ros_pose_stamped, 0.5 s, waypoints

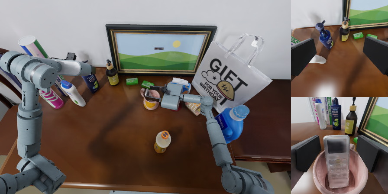R 721 -27 126, 32 91 -25, 94 -33 0, 67. L 695 275 336, 66 -5 -75, -8 -100 0, 88. Base. Head 0 57. Camera 262 0 785, 54 0 -84, 1 -100 1
right_pose: {position: {x: 0.7207, y: -0.0273, z: 0.1263}, orientation: {x: -0.646, y: -0.457, z: -0.500, w: 0.351}}
right_gripper: {position: 0.0671}
left_pose: {position: {x: 0.6948, y: 0.2749, z: 0.3359}, orientation: {x: 0.934, y: -0.039, z: 0.355, w: 0.012}}
left_gripper: {position: 0.0876}
base: {forward: 0.0000, left: 0.0000, turn_left: 0.000}
head: {pan: 0.000, tilt: 0.999}

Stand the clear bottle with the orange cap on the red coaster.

right_pose: {position: {x: 0.7236, y: -0.0325, z: 0.1481}, orientation: {x: -0.648, y: -0.460, z: -0.497, w: 0.348}}
right_gripper: {position: 0.0674}
left_pose: {position: {x: 0.6949, y: 0.2751, z: 0.3360}, orientation: {x: 0.935, y: -0.037, z: 0.352, w: 0.011}}
base: {forward: -0.0003, left: 0.0004, turn_left: -0.001}
head: {pan: 0.000, tilt: 0.997}
